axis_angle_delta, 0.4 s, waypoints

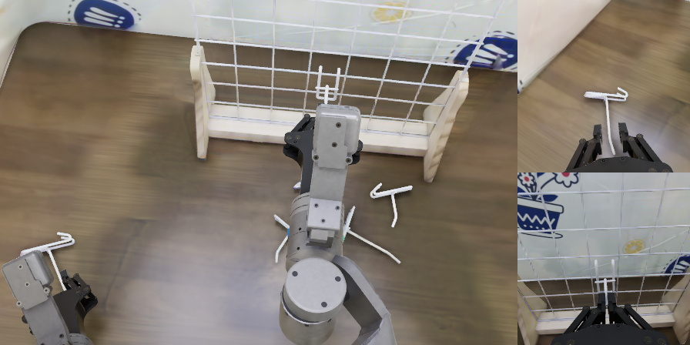R 537 -4 232, 98 -2 -21, -2 -100 1, 3. L 337 329 66, 70 44 -56, 53 -85 1, 22. Camera 131 36 905, 42 4 -90, 10 -100 0

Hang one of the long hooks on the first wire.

right position: 3.2 -0.1 -0.2; rotation: -0.22 0.80 0.55 0.9; gripper: 0.0
left position: 2.5 1.6 -3.4; rotation: 0.66 -0.21 -0.72 0.1; gripper: 2.2
